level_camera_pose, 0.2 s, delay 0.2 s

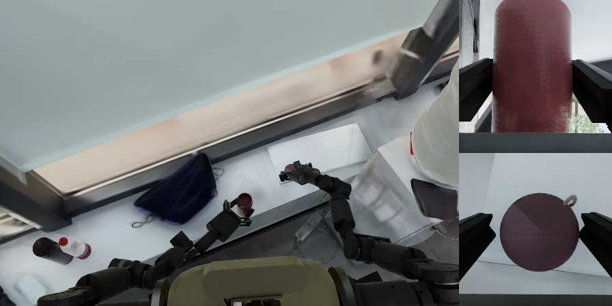R 242 1481 626, -21 84 50, 93 1 38, 76. L 34 1471 461, 59 43 68, -76 0 65, 66. Camera 1518, -2 90 43, 100 2 0
R560870407479584550593501538076 L508868365559543568424500565066

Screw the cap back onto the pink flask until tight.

R560871408479584550593501537054 L508868365559543568424500565054
